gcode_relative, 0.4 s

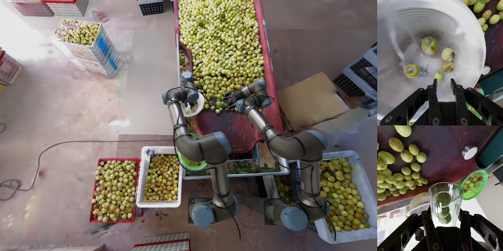R 724 95 234, -31 78 -54, -94 -17 29, 62. L 728 337 173, -26 -6 -96, -44 -88 18, 40. Camera 205 330 1432, 28 1 -96, 2 -100 0

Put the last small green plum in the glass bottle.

T1 G91 G1 X0.0 Y0.0 Z0.0 A0.0 B0.0 C0.0 S21.0
T2 G91 G1 X2.8 Y6.1 Z-3.7 A2.8 B0.0 C-1.3 S39.8
